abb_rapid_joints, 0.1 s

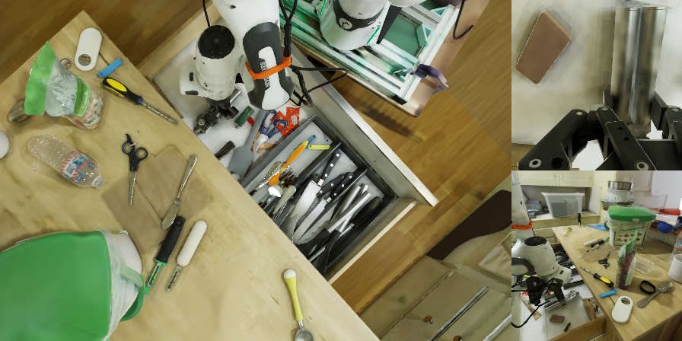R joints -41 28 13 -155 8 193 -27, 377 -181 -170, 19 -1 -98, 20 98 3, 40. Camera 495 23 771, -3 -2 -100, -53 85 0
MoveAbsJ [-40.9,28.3,13.1,-154.5,8.1,192.7,-26.8], vmax, fine, tool0;
g_MoveTo 39.7;

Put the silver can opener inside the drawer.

MoveAbsJ [-40.5,29.8,13.4,-152.3,7.7,192.9,-27.7], vmax, fine, tool0;
g_MoveTo 0.2;
